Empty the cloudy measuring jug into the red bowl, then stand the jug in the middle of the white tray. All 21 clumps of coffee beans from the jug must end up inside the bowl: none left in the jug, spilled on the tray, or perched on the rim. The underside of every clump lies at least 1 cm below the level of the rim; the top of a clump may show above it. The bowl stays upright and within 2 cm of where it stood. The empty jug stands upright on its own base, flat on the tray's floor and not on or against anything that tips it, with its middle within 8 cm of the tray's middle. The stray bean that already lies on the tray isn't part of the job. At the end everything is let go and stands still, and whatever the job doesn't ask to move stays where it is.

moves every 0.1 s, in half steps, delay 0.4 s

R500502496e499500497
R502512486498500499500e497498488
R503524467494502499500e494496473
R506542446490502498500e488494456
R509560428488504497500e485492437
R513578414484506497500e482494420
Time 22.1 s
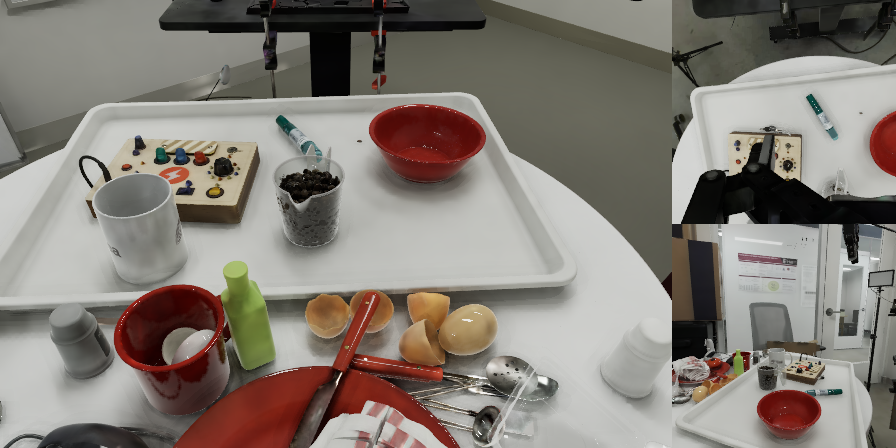C540 R486499439489598518599513493082e502401543

R515592404482508497500e482496405
R517604399482508497500e483500391
R519614395479510498500e487506382
R519622395478510500500e493512373
R518630397476510501500e500520367
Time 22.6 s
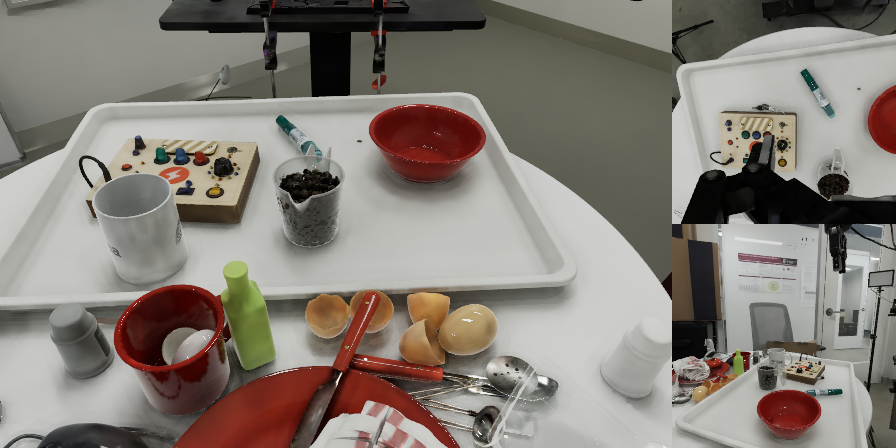C540 R488508426491599509599510491082e500401533

R516632400476510501500e508530364
R515634409475510502500e515538363
R514632417473510502500e522546366
R512628425472510504500e531554370
R510622435472508504500e537560377
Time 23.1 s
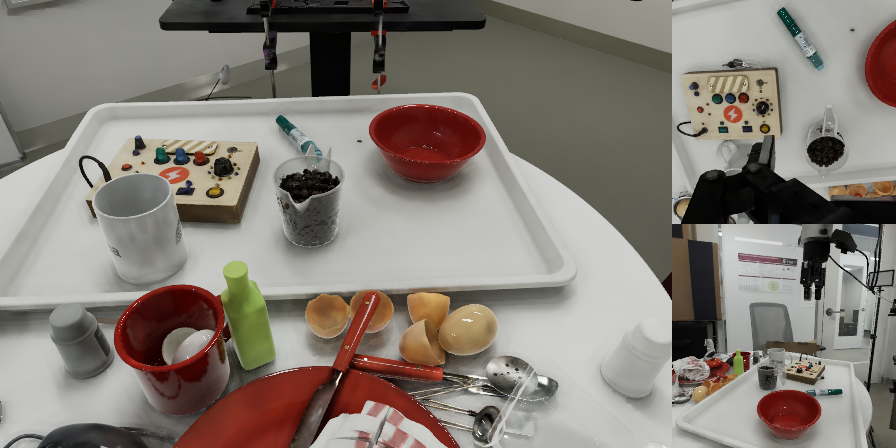C540 R492530407493600494599506484082e499403512

R508614445474506504500e542566385
R507604453474504504500e545570395
R504592460474502504500e546570407
R504580465477500503500e546570417
R502570470479500504500e546566428
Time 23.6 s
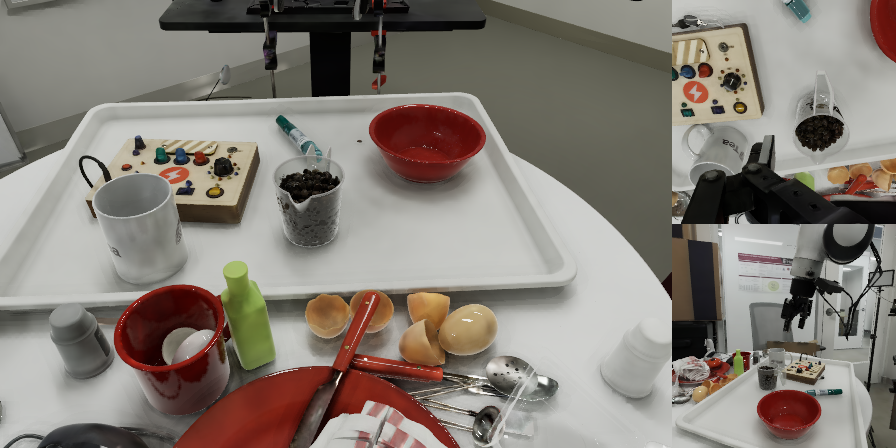C540 R495554395492597477598503478082e504411490

R502556475481500503500e543562440
R499544478483500504500e540554452
R499532482486500503500e533544464
R498520484490500502500e524532475
R497510486493500501500e514518487
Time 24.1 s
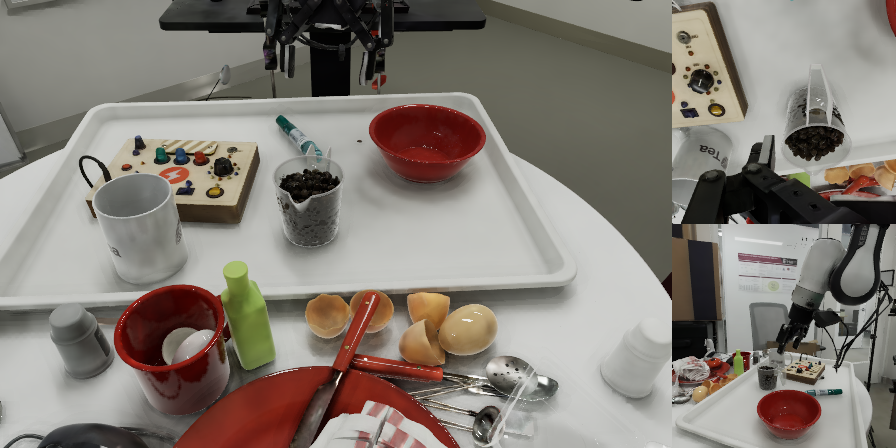C540 R497569391491593463598500478082e510422475

R497500488
R496496490
R498496490
R499496493
R499498493
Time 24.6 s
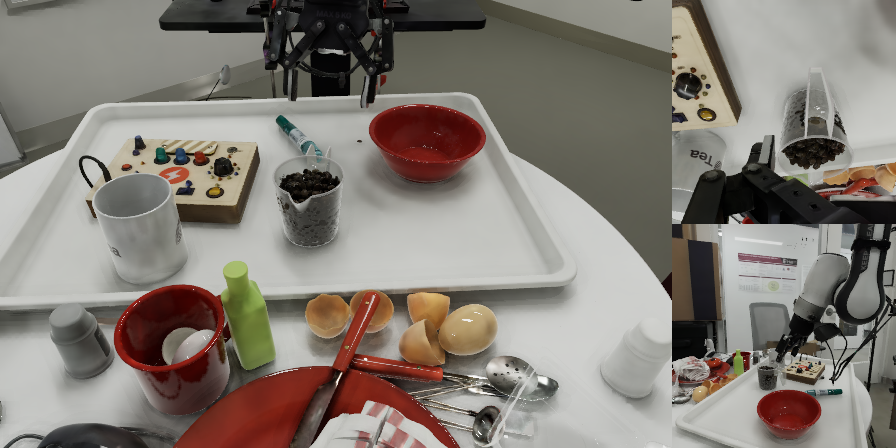C540 R497574390491591458598500478082e514428470

hold
hold
hold
hold
hold
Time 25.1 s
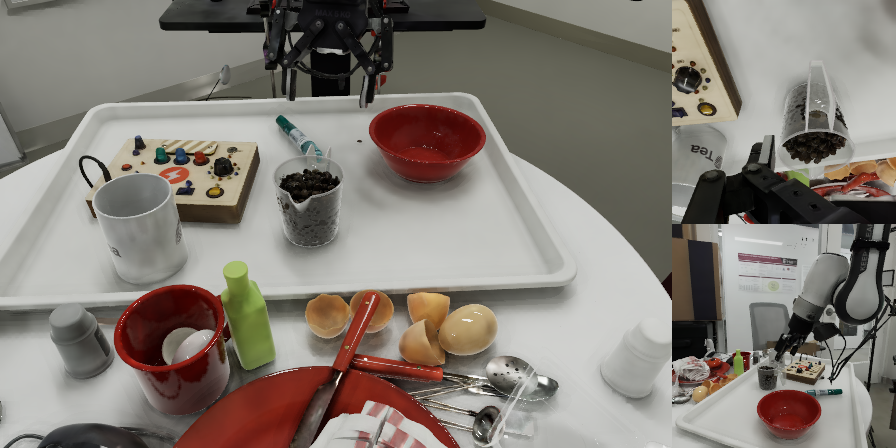C540 R497573389490590457598500478082e515428470

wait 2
R499526493500496500500
R495554487
R491572481500496500492
R490582476501496498492
R495572476501496498483
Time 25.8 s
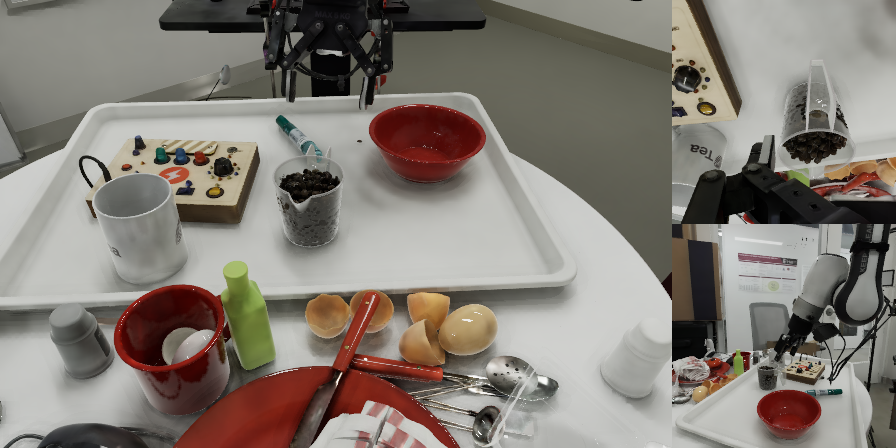C540 R497574388490590457598500478082e515431468

R499558478499498497490
R503538482499500497486
R506526485499500497494
R507514490500500496460
R505506493500500496460
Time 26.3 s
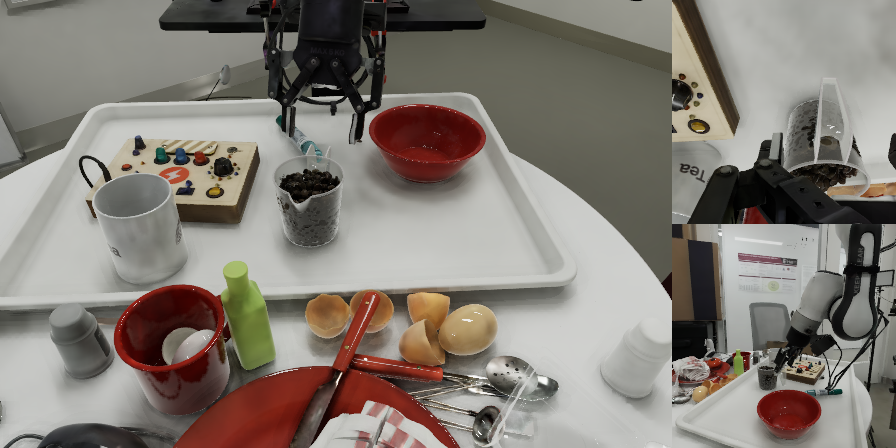C540 R495586386490590458598502481063e515438462

R504502495500502496460
R505502498500502496460
R504502500500500496464
R506502501500500496473
R504502500501500498474
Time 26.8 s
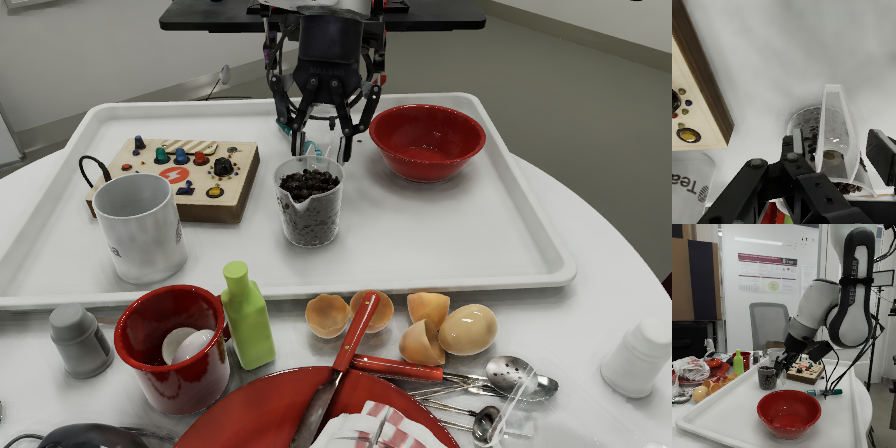C540 R495589384490590457598502481035e515443460

R504502502501500498474
R506502502
R503502503
R503502503
R503502503
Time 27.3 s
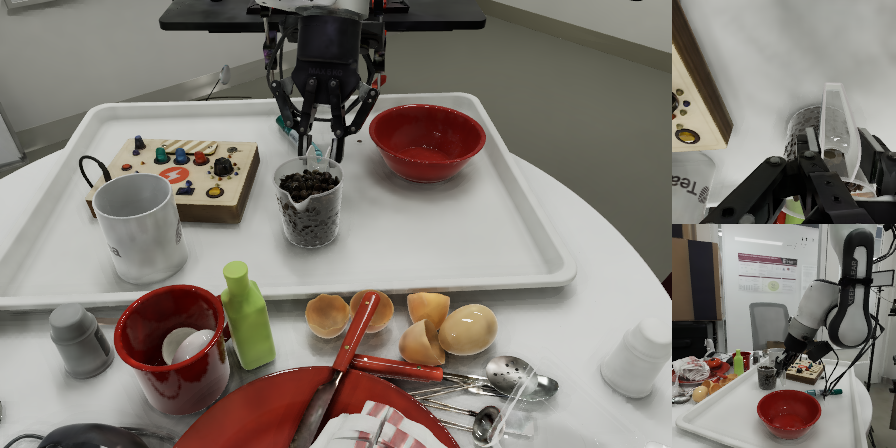C540 R495589384492590457598500480026e514443460

R503488503
R503474503
R503442503
R498412504
R492416508
R490432513
R488454519
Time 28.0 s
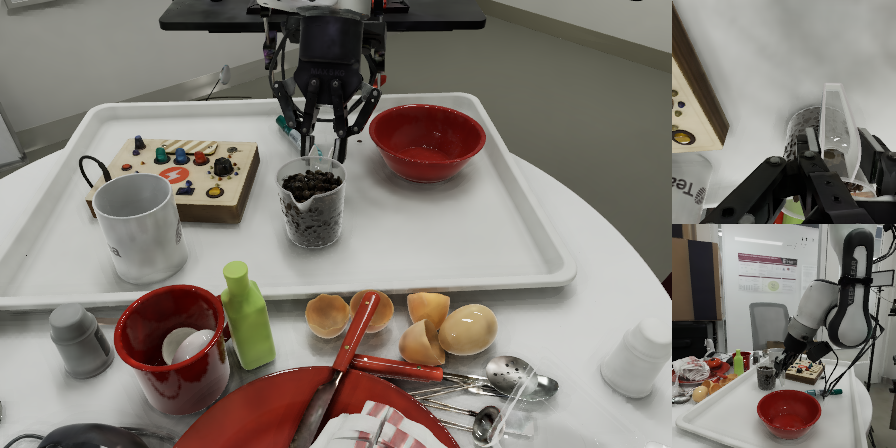C540 R497588383493590456598499481026e513441460

R487472521
R485480520
R487482516
R486480512
R491482507
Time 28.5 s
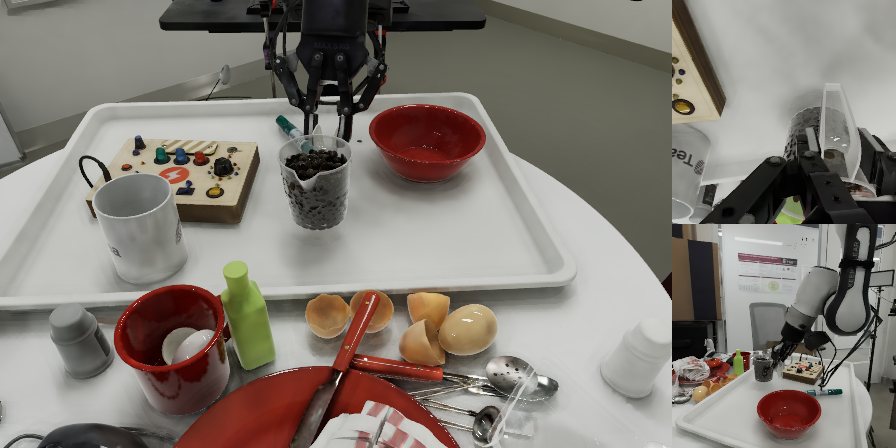C540 R497580382493589456598498481026e512435464

R494488504
R499494502
hold
R503504499
R503504497
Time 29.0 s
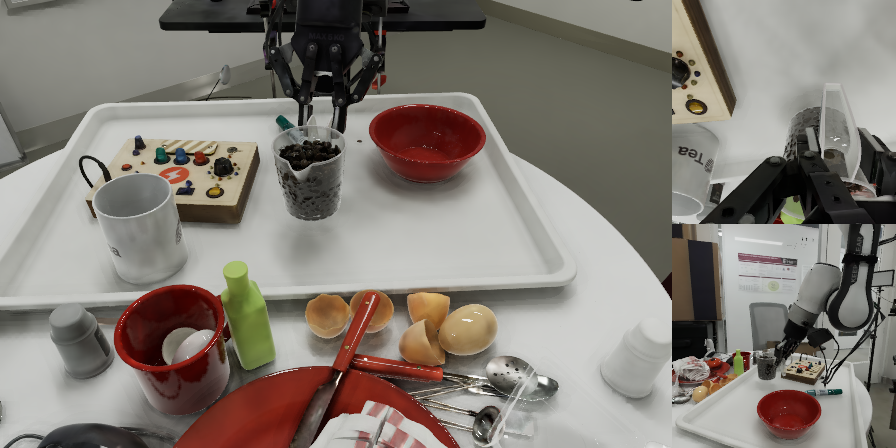C540 R495577384492590457598499481026e512433465

R502504496
R500504496
R497504497
R497504497
R499504497
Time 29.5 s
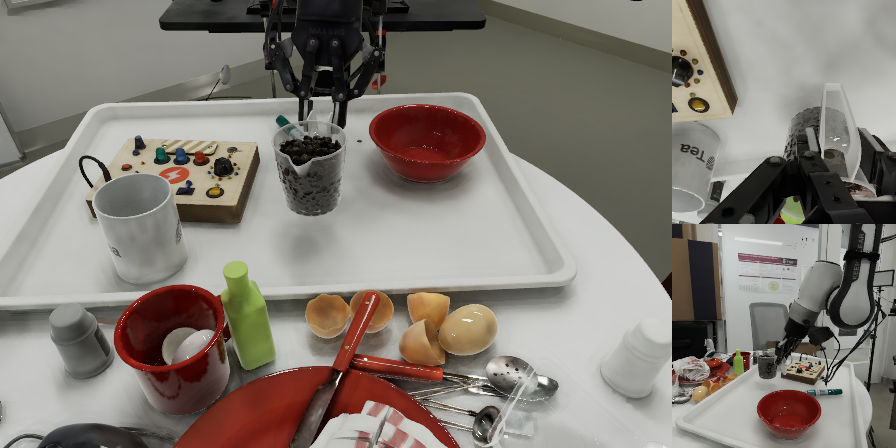C540 R496577385492590457598500481026e512432466

R499504497
R500504496
R497502501504492500490
R492498508507486499490
R487492514512474498490
R482480516512468497490
R480470516512464497490
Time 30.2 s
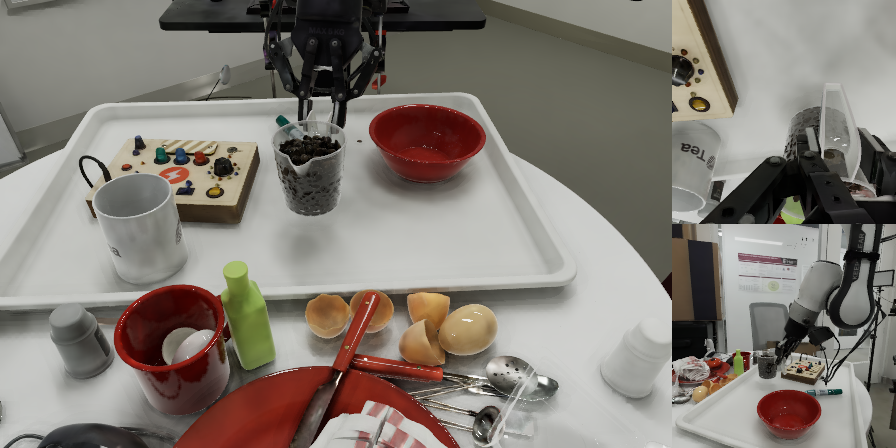C540 R496577385492590458598500481026e510432466

R480462516512464498490
R487462516511464500490
R493464517511464500490
R497466516511462500490
R497468516510462502490
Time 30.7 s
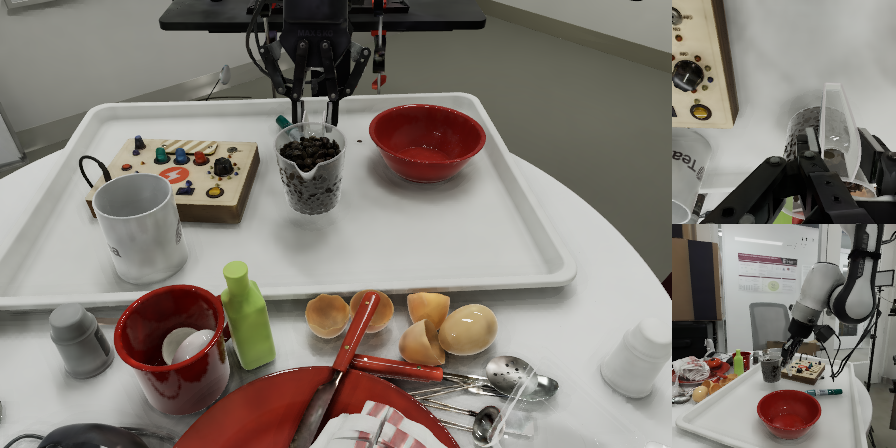C540 R493578389500594465600500499026e497430468

R493466517510460502490
R494466519511456505490
R495464522511452505490
R495464522513448505490
R498462521512448507490
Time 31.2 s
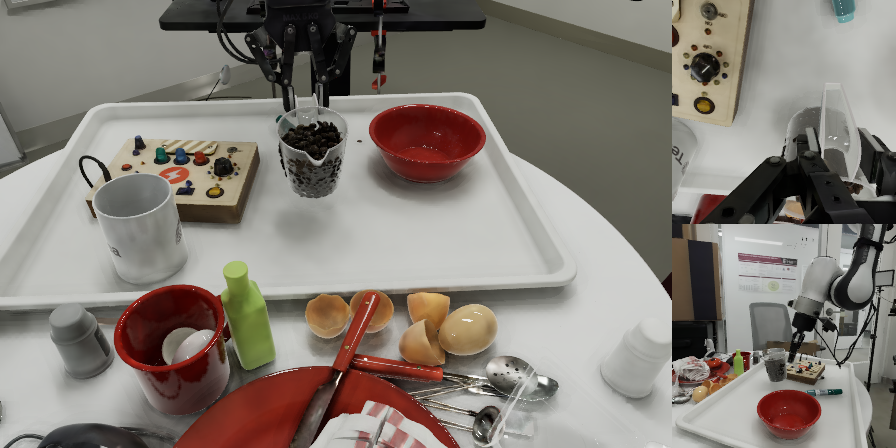C540 R491575394506597475598500521026e479426475

R500462520512446507490
R506460518511446509490
R508460517511448511490
R513458516511448511490
R515458515510448513490
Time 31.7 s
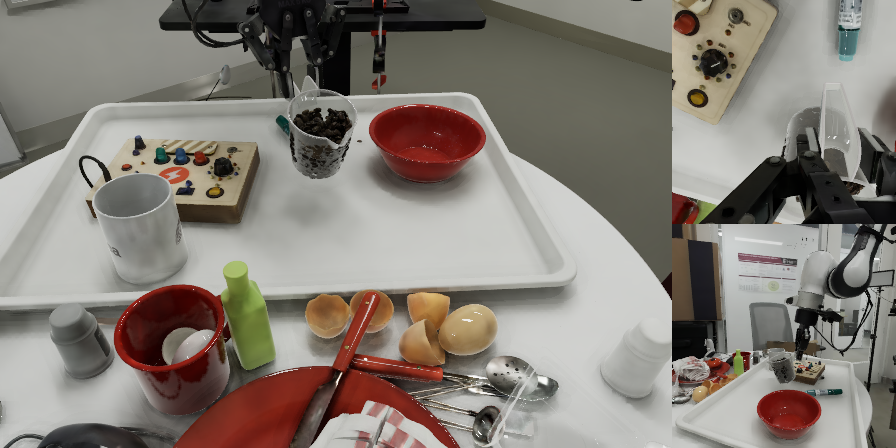C540 R490572400508599488586499551026e469424482

R518456514509448515490
R521456513508448517490
R522454514509448519490
R526454515508448523490
R534454517506450527490
